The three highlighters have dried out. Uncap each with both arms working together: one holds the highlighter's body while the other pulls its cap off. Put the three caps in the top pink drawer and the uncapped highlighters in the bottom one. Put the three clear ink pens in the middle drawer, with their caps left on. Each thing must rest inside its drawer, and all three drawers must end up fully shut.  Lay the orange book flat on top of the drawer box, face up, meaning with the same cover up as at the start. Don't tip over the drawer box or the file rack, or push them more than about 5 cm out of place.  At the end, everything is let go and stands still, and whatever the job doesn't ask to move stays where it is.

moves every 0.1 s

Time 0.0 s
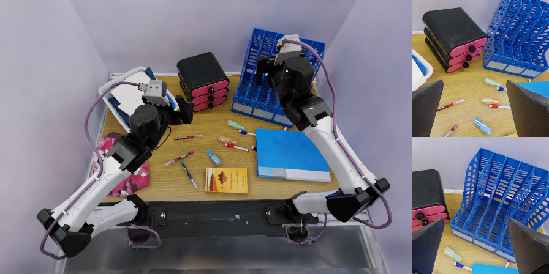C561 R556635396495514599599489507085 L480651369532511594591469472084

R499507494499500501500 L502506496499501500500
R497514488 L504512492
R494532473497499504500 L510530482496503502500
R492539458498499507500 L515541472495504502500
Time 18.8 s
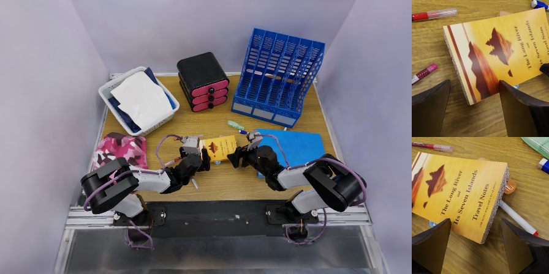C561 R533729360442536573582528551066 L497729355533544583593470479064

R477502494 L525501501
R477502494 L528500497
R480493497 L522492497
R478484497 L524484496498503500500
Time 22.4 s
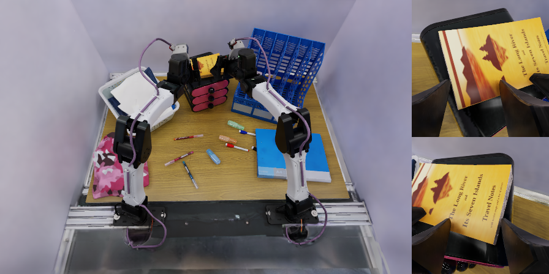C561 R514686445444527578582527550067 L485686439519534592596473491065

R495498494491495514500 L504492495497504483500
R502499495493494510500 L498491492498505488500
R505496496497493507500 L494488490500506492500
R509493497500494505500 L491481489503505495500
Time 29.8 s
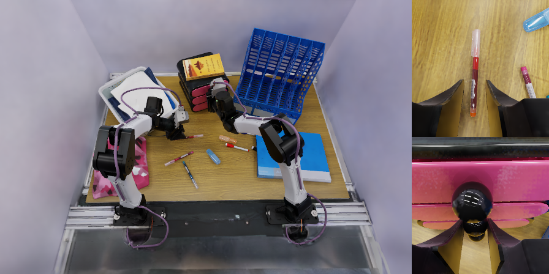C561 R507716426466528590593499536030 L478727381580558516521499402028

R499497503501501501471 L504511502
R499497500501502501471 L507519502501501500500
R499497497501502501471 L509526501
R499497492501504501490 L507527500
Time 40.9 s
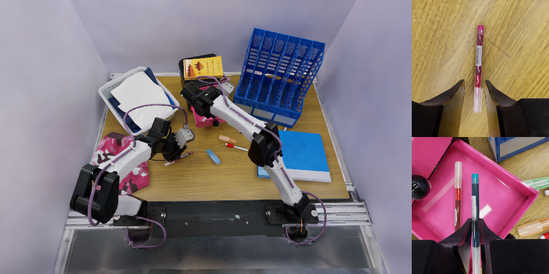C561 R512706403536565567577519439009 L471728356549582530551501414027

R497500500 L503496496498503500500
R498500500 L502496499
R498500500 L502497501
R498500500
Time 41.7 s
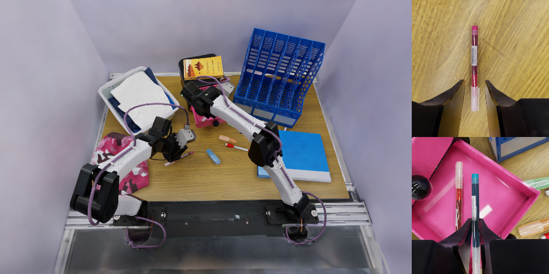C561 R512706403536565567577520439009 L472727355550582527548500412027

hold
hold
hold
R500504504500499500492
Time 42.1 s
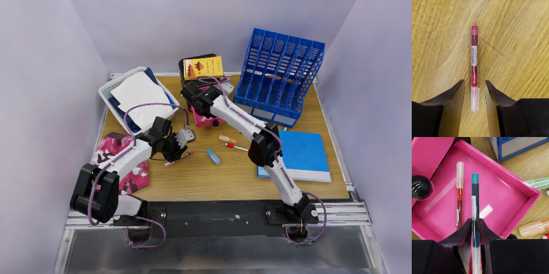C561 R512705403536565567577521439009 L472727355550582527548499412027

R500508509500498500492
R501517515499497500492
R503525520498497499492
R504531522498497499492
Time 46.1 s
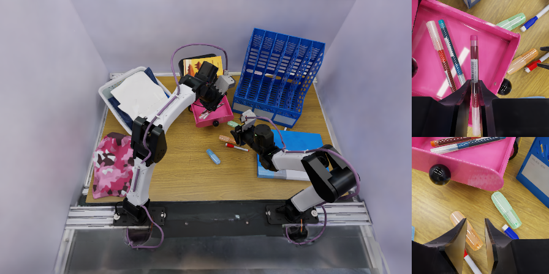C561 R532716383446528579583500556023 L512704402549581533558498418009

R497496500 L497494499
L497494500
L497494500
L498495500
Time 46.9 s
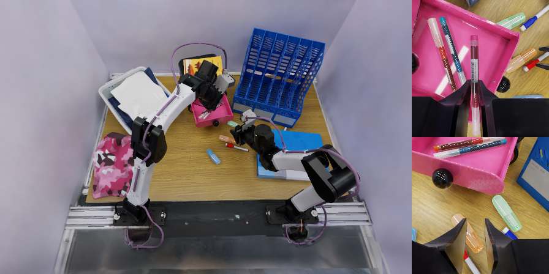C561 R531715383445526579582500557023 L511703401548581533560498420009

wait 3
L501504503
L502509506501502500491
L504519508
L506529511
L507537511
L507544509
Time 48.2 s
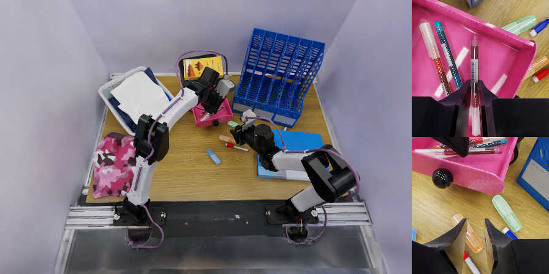C561 R531715383445526579582500557023 L513713404548581534560498420009

L503514502501502500514
L501515500500502501514
L501515499499502501513
L501515499
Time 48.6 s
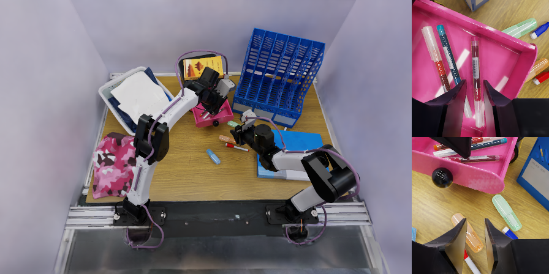C561 R531716383445527579582500557023 L513713405548580535560499420022

L499506499
L498494499
L494469499
L491447498500502500500
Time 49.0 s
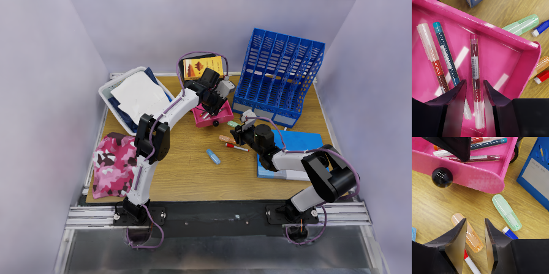C561 R531716383445527579582500557023 L513713405548581533559498419022

L487432489502507498500
L484430475502512496500
L476444448502523494500
L473442430505531489500
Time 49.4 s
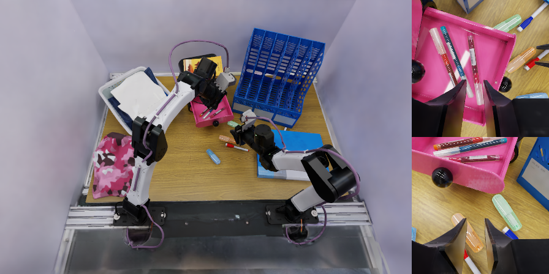C561 R531716383445527579582500557023 L511700399553580529550498413022

L472451420509536483500
L477459423512539476500
R496500502500503500493 L482491441513534473500
R492500505500506500493 L485519458511529472500
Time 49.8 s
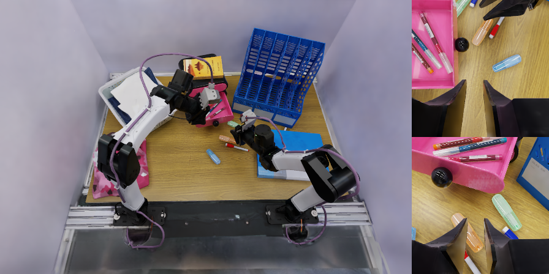C561 R531716383446528580583499556019 L500694376572568513522496402022

R484499509500511501485 L490534475508522475500
R478495514501516502490 L495531487508517477500
R480488518502516503488 L501511497510512480500
R487484518503516504500 L504498500510509483500
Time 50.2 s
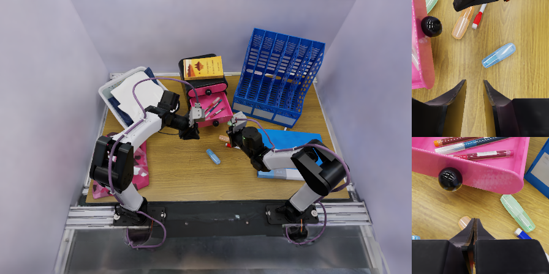C561 R525720383452530582586497551000 L495709370582557504510493401022

R497485515503513504500 L505488501508507487500
R500487511502509504500 L505485500506506490500
R498488508502505504500 L504485498504504493500
R496488507502503504500 L502488497502503494500
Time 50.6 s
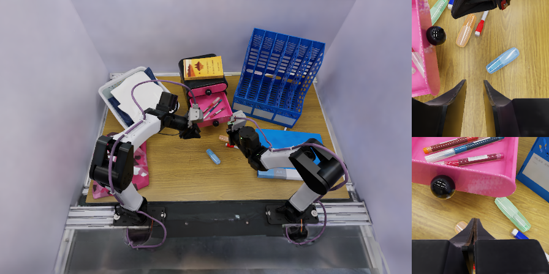C561 R526719385460530587590497543000 L496709371586551505506499400022

R495487507502503504500 L501490496501503495500
R495487507502502504500 L500490495500502496500
R495489506502502504500 L500491496500502497500
R497493503 L500493496
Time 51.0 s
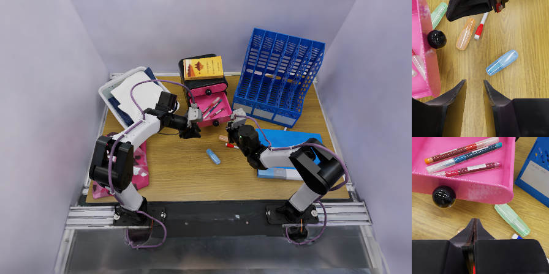C561 R525716386461527588591499541000 L497708371588548504504500400022

R498497501 L500494497
R498499500 L499497497
L499499498
L499501499
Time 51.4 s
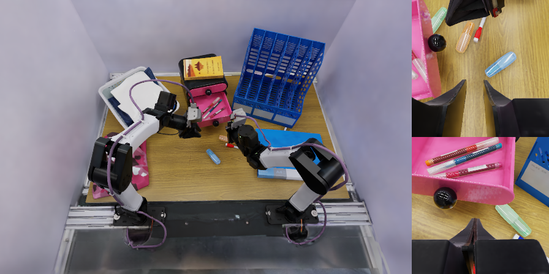C561 R524716386461527588591499541000 L497706370588547503503500400022

hold
hold
hold
R500498501
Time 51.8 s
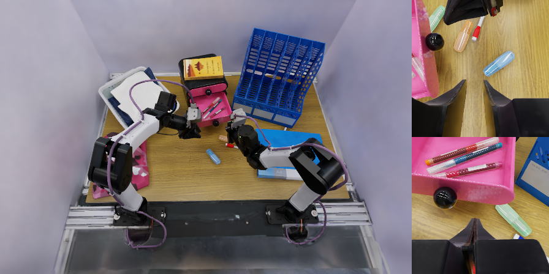C561 R524716386461527588591499541000 L496706370588547502503499400022

hold
R500498501
hold
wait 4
R498500508
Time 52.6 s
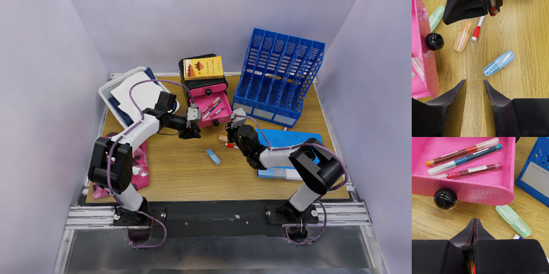C561 R524716387461527588591500541000 L496706370588547502503499400022

R497500515
R493500527500499500500
R492501535
R491502542
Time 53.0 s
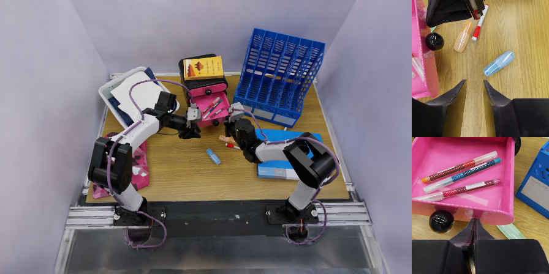C561 R522715395462525589592501539000 L496706370588547503503499400022

R489504545498497498500
R489504546498497498500
R489504547498497497500
R489505545498497497500
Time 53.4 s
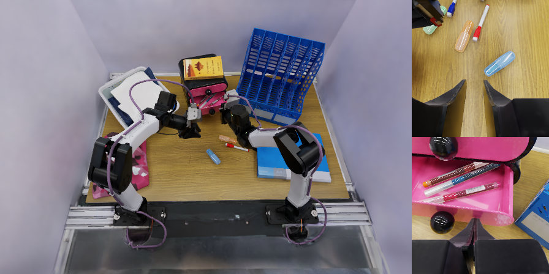C561 R518714409461524589592501539000 L496706370588547503503500400022

R489507544497497497500
R491508537497497497500
R493509529497497497500
R496509520496498497500
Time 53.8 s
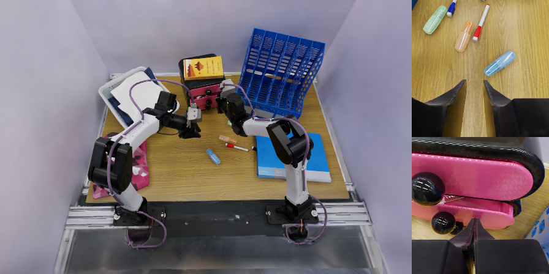C561 R514714424461523589592501540000 L496706370588547503504500400022

R497509516496498497500
R498509513496498497500
R499510511497498497500
R500509507497498497500
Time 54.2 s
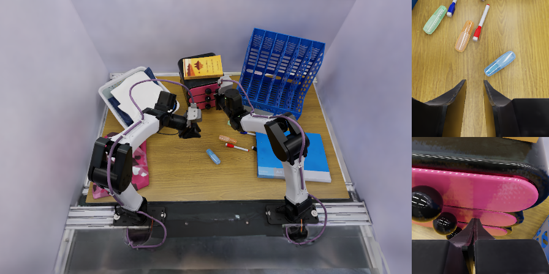C561 R512714428461524589592501540000 L496706370588547503504500400022

R501509504497498498500
R502508501497498498500
R503507501498498498500
R505507492498498498500 L505505502500502500500
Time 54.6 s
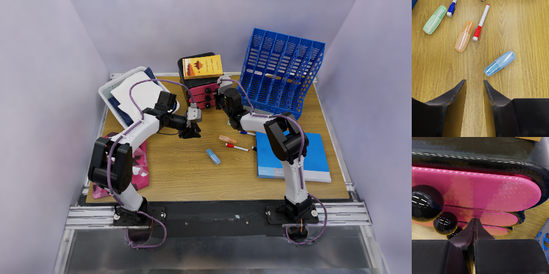C561 R512714429460525588591500541000 L496706370588547503504500400022

R508507483498498498500 L511509504501504501500
R517505464497490496500 L526520511501509503509
R527501447496482495500 L539529515502514505509
R536483438498467494500 L551536517503519507514
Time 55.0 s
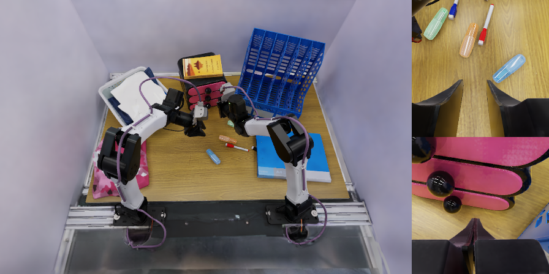C561 R516722421457533584589499546000 L501710375587549499499500400030

R539465439500456495500 L553541514502520508508
R539465436499447494500 L543537509501518508509
R536480426495441491500 L534531505501516507500
R531497415491438489500 L521521499500512506500
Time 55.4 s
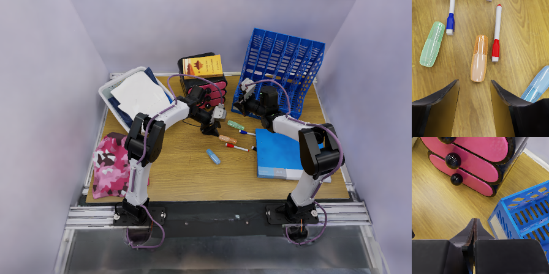C561 R535707409428534561562492578000 L519723383582555484479502402041

R528506408487436488500 L513514495499509505500
R523501414488442492500 L505508491498506504500
R520496418488448495500 L502505490498504503500
R517499425488457497500 L500503489498503502500
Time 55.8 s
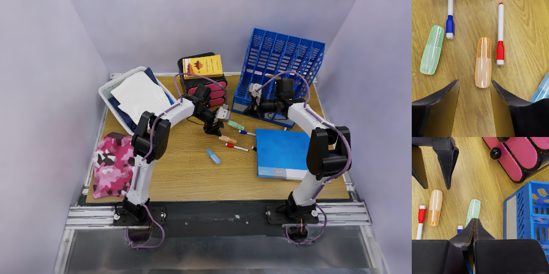C561 R542705398416545529526488596000 L521725384580557480475503403041

R515505432486465499500 L500503490498502502500
R510506442485475501500 L501503490498502502500
R503502452487483503500 L501503490498502502500
R497499461489490505500 L501502491
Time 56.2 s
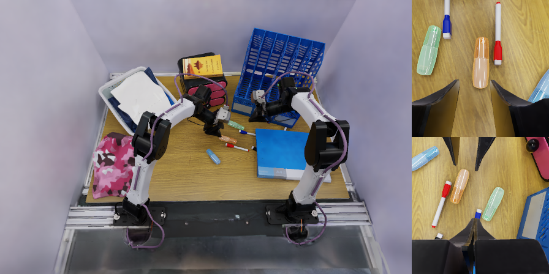C561 R547707388415552504501493600000 L521725383579558480474502404041

R494496471491494505500 L500502493
R494495478492497506500 L499501497
R494495482492498506500
R495496484493499505500
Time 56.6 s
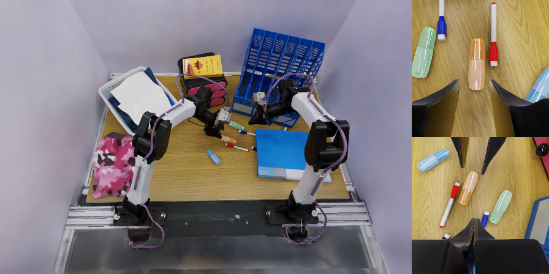C561 R546707384413550499496495600000 L521726381578558478472501404041

R496497487494499503500
R498499490495500502500
R499500493496500501500
R500501496
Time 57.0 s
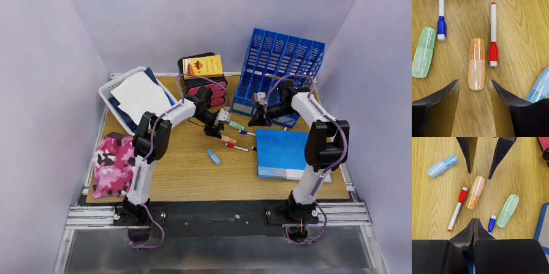C561 R546706381412547496496500600000 L521726381578558478472500404041

R500502498
R501502499
R501502500
R501502500
R501502500
R501502500
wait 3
L501506500500501500500
L503511499500502500500
L506519499500504500500
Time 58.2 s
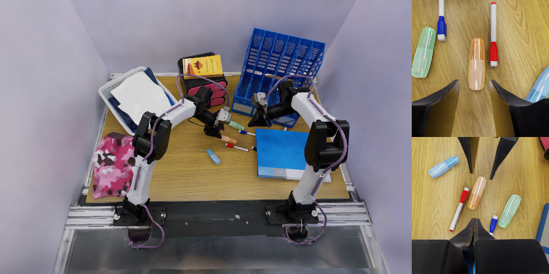C561 R545706381412547496496501600000 L521726381578558478472501404041

L509527498499506500500
L510528498499506500500
L511522499500505499500
L512510500502504497500
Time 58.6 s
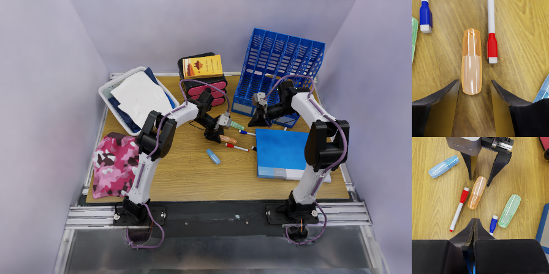C561 R545706381412547496496501600000 L521735380576559473469497405041

L512504501503503497500
L511504502503502497500
L509504501502502497500
L508504500501502498460
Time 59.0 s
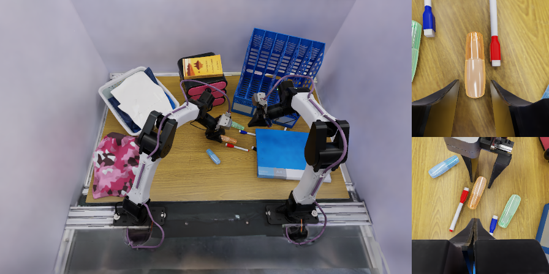C561 R545706381412547496496501600000 L523735381577559474468500405035

L507505499500502498460
L506505498500502499471
L506505499500501499475
R499506504500504496514 L505496498500501499475
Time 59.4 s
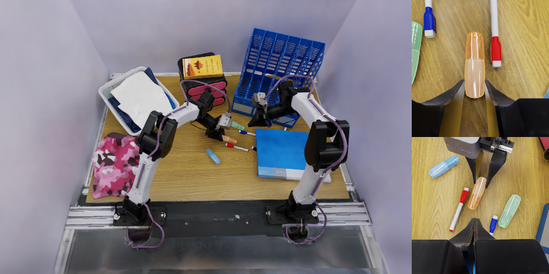C561 R546706381412547496496501600000 L523735381577558474468500405025

R499510507499507494508 L504487498500501499475
R496522517497516486519 L495469490
R494527530498524480509 L486451482
R490530539499530475524 L477443475
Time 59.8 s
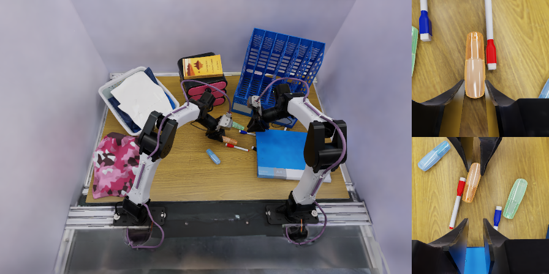C561 R546714381417556500506509599019 L523735379576558472467499406025

R490531546500535472516 L471437469
R495526547501535474519 L473447474
R498524545502534477509 L477463479
R501521537501527483506 L484480487
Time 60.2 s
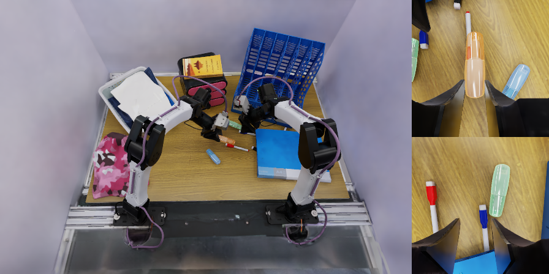C561 R542724389437576516532507594041 L518720372577558473465503406025

R502514532502521488500 L487490491497499501490
R501501527505514493500 L489490495
R498491526507509497500 L491488497
R495486524509505499500 L491488498
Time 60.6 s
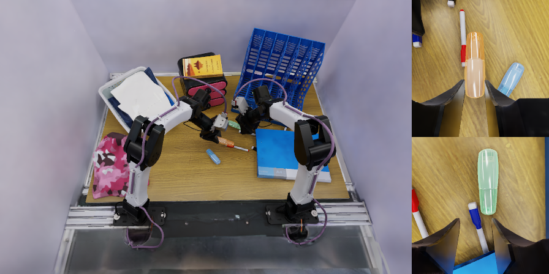C561 R545731392449583521547506588042 L517720370576559471465500406025

R493486522508503500500 L492488498
R493486520508502500500 L493488499
R492487519508502501500 L496488499
R493489516507501501500 L499491498
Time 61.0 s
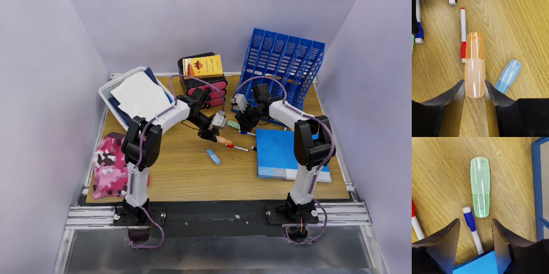C561 R544729395450583526549503587042 L515717370576559473466500406025

R496493510504501501500 L500496497
R499496505 L501501498
R500498502 L501503498
L501502499
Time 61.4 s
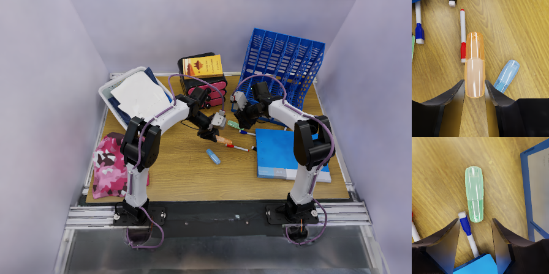C561 R543727397450581529550500587042 L515717369576559473466500406025

L501502499
hold
hold
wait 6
R499510501500496500500 L496494501500497499490
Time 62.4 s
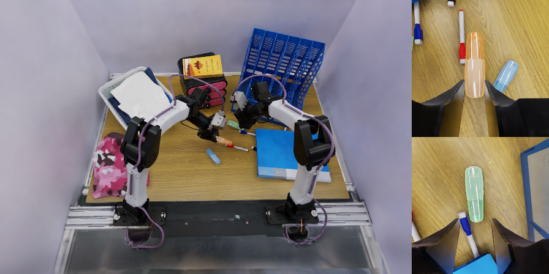C561 R543727397450581529550500587042 L515717369576558472466500406025

R498518504500492500500 L490488501500494498490
R496526504500492500500 L476473501500486495490
R493527506501492501500 L463456504500478492490
R491519506503494502500 L457457506501473490490
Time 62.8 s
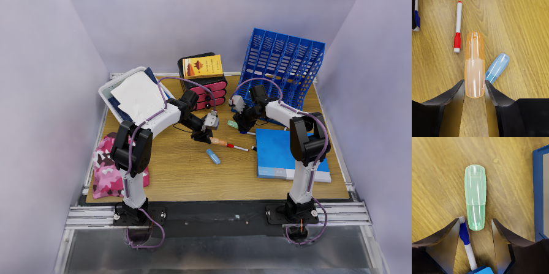C561 R542734397449582524546502589042 L506713367581556481478498402025

R494515506503496502500 L458465509501472488490
R497516503502497500500 L470484508500477490490
R500515499 L481496509499483493490
R501514497499498498460 L493498511499490496490
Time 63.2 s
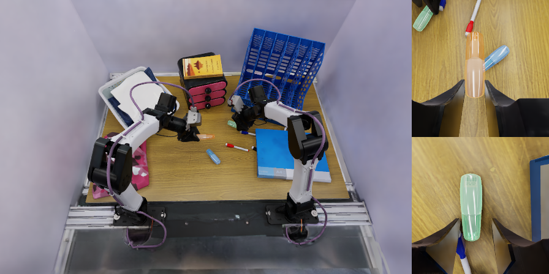C561 R541737399447581525544501590036 L495708367587549500500499400025

R501508497500498499460 L499495511501494497490
R501507496500499499471 L502493509502496497490
R501507496500499499477 L502494506501498498490
R501498496500499499477 L501495504
